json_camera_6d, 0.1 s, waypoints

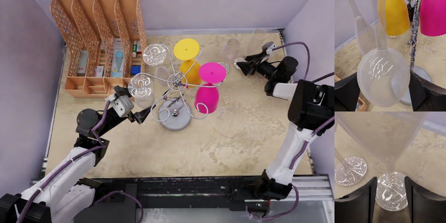R 361 -245 881, -64 -67 36, 76 -60 24, 44. L -73 -47 636, 80 -58 16, 59 79 -13, 69. Camera 801, -1 -31 -95
{"right": {"position": [0.361, -0.245, 0.881], "rotation": [-0.057, -0.431, -0.901, 0.762, -0.601, 0.240], "gripper": 0.044}, "left": {"position": [-0.073, -0.047, 0.636], "rotation": [0.052, -0.195, -0.979, 0.594, 0.794, -0.126], "gripper": 0.069}}

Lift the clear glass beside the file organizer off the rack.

{"right": {"position": [0.361, -0.251, 0.871], "rotation": [-0.074, -0.397, -0.915, 0.762, -0.614, 0.205], "gripper": 0.046}, "left": {"position": [-0.073, -0.047, 0.636], "rotation": [0.048, -0.198, -0.979, 0.588, 0.798, -0.132], "gripper": 0.028}}
